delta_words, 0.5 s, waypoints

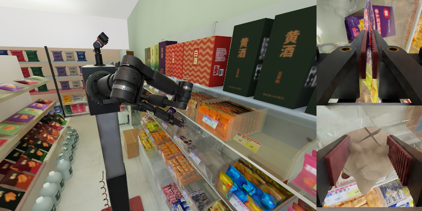R 166 450 833, 86 51 2, 2 0 -100, 46. L -69 498 1230, 77 46 44, -40 89 -22, 4. Camera 700, 0 34 94, 100 0 0

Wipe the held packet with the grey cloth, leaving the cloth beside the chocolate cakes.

R right 44 up 31 near 137 tipaway 5 cw 18 tipright 11 close 4 L down 2 near 1 tipaway 0 close 4
